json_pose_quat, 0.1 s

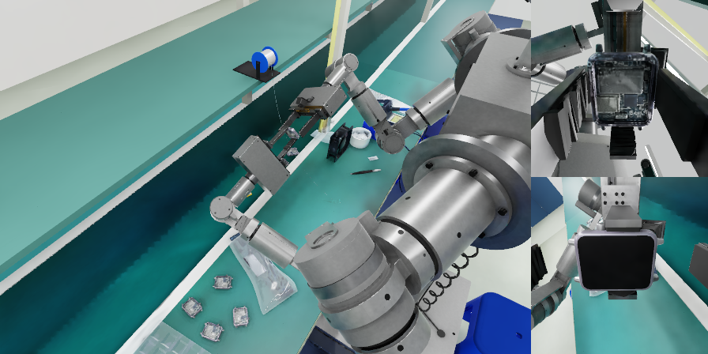R 392 50 318, 13 92 -38, 83 -31 -46, 96. L 396 64 309, -14 -92 37, 54 24 80, 39. Camera 23 741 904, 39 -59 -71, -83 -56 0
{"right": {"position": [0.392, 0.050, 0.318], "rotation": [0.462, -0.748, -0.362, -0.311], "gripper": 0.096}, "left": {"position": [0.396, 0.064, 0.309], "rotation": [0.782, 0.551, 0.103, -0.274], "gripper": 0.039}}

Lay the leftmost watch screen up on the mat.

{"right": {"position": [0.391, 0.053, 0.316], "rotation": [0.461, -0.748, -0.363, -0.311]}, "left": {"gripper": 0.000}}
